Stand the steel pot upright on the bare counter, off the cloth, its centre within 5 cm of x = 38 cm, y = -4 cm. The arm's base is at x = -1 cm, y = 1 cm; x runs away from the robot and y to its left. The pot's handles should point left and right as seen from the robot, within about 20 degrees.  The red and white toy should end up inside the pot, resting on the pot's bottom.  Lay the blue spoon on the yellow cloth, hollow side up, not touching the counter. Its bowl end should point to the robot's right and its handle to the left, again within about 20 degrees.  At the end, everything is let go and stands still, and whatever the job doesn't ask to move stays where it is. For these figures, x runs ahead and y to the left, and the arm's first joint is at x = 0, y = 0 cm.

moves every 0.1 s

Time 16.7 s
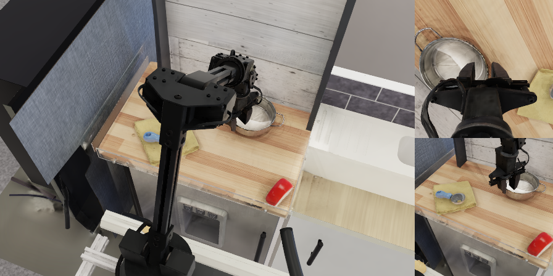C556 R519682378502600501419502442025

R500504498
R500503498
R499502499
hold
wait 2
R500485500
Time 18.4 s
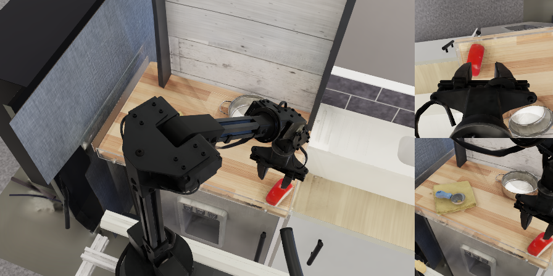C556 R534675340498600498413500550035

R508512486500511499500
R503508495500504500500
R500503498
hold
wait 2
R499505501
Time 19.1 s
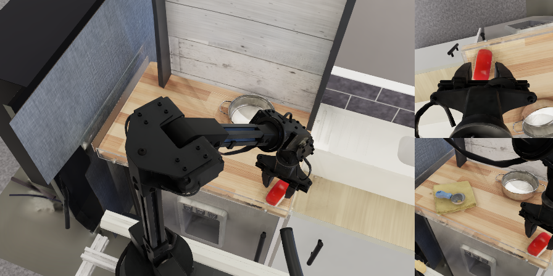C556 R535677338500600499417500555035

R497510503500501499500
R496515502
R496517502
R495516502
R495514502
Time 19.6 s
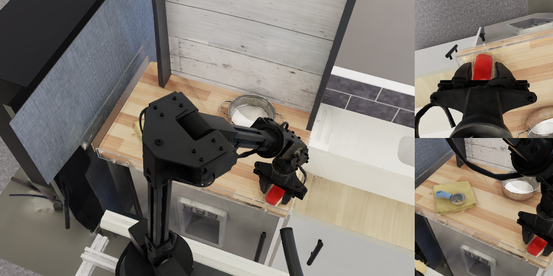C556 R535684338501600500418501557035

R497508502500499501465
R498502502500500500465
R499500501500500500476
R499500500500499500477
R499500501500499500477
R499487503
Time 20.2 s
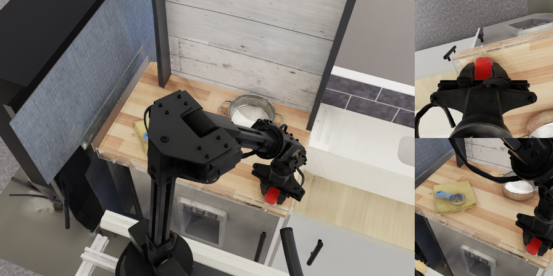C556 R534685338499600499418500557024

R498474504
R499468505
R503467506
R504478506
R503490504
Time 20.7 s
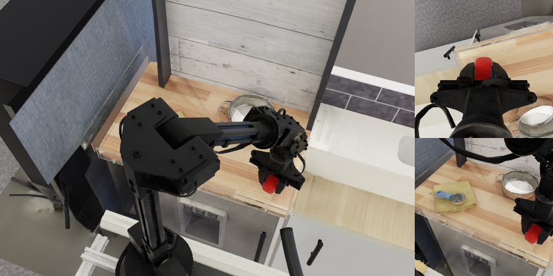C556 R532676339498600499418499557024

R501496502
R501496501
R502495501
R502497501
R501499501
hold
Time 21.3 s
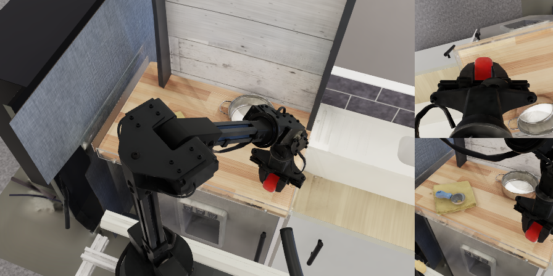C556 R532675340498600499418499557024

hold
R498491509
R496484518
R493488539
R489497553
R486502559499496500490
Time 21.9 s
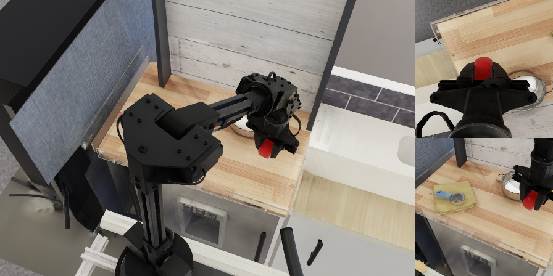C556 R530669356499600502420498560024

R484506558497496501490
R486507557498496500490
R486510553498496500490
R490519537498498500490
R492528523
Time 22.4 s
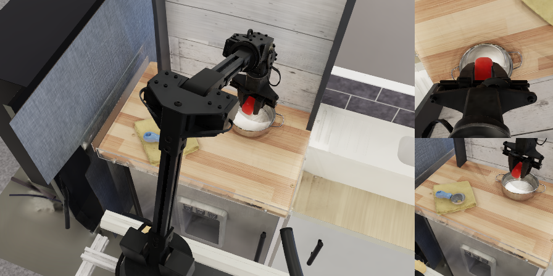C556 R524672380499600500419499558024

R497531509
R500530503
R500526499
R500525498
R500518497498499500515
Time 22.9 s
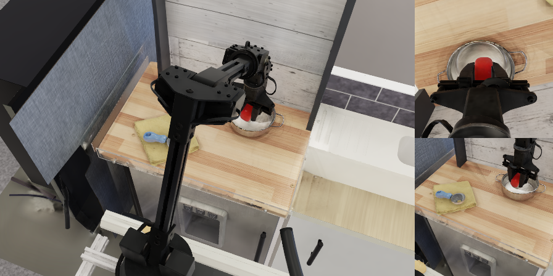C556 R525682383500600501419499558024

R499512497498499501515
R500507497499499500512
R500506497
R499506497
R500506497
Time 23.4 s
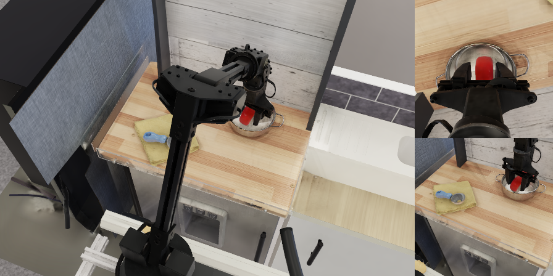C556 R525683383499600500419499558037

R500504498
R500502498
hold
hold
hold
R500487500
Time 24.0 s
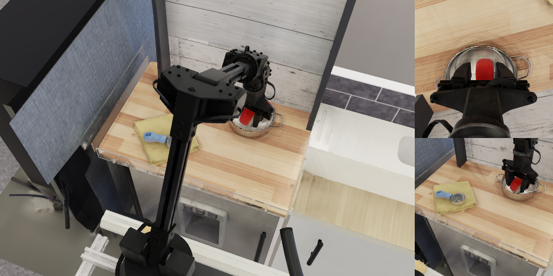C556 R524684382499600499419500558037

R500473500
R497460501
R494452502
R482461503503500499506
R470474503503500499506
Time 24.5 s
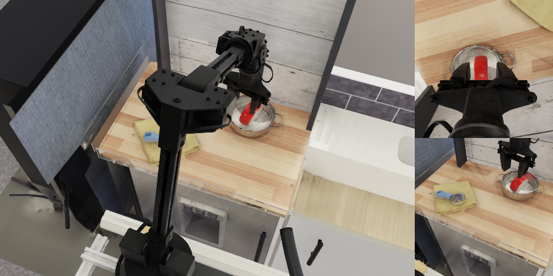C556 R520670382499600499419500559041

R470485501501499500505
R476491500
R488495499
R495496499
R498496499
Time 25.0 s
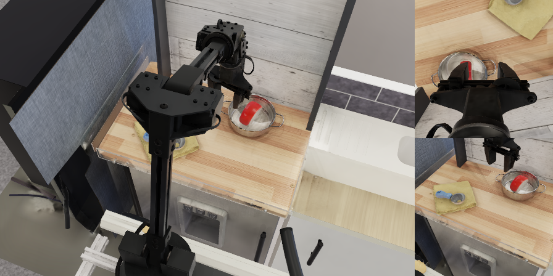C556 R513668382499600499418499557044

R499496499
R498496499
R499497499
R499497500
hold
hold
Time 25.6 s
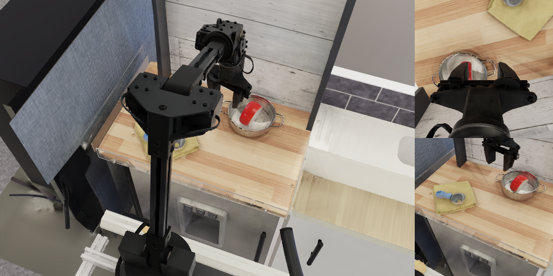C556 R512667382499600499418499558044

hold
hold
hold
hold
hold
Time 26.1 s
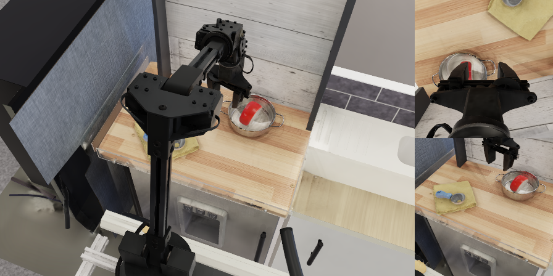C556 R512667382499600499418499558044

hold
hold
hold
hold
hold
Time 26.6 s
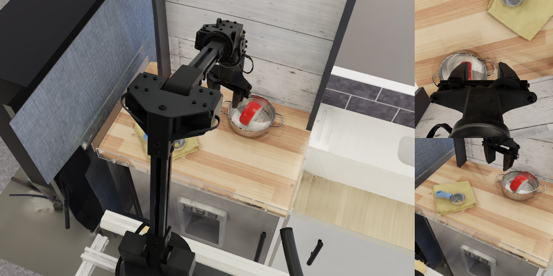C556 R512667382499600499418499558044

done
